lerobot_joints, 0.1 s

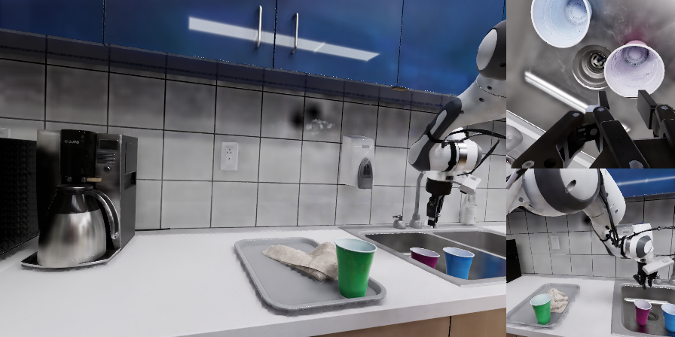R joints -41 41 6 -88 -7 143 -61, 622 -459 113, 19 -17 -97, -43 87 -24, 35. Camera -61 439 311, 96 -28 -4, -27 -96 5
{"j1.pos": -41.0, "j2.pos": 40.5, "j3.pos": 5.7, "j4.pos": -88.3, "j5.pos": -6.9, "j6.pos": 143.3, "j7.pos": -61.4, "grip.pos": 39}

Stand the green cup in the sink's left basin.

{"j1.pos": -30.4, "j2.pos": 29.4, "j3.pos": 4.4, "j4.pos": -101.6, "j5.pos": -11.0, "j6.pos": 141.6, "j7.pos": -47.4, "grip.pos": 40}
